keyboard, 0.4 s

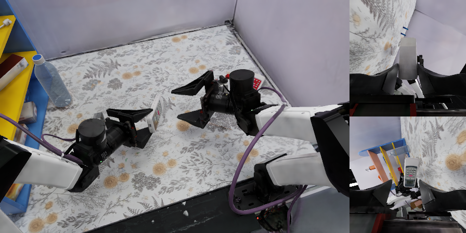R 13 565 442, -84 31 44, 18 93 -31, 83. L -77 587 401, 54 24 81, -15 -92 37, 54. Camera 702, 0 82 57, 100 0 0

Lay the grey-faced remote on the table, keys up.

R> r1 w1 L> f1 x15
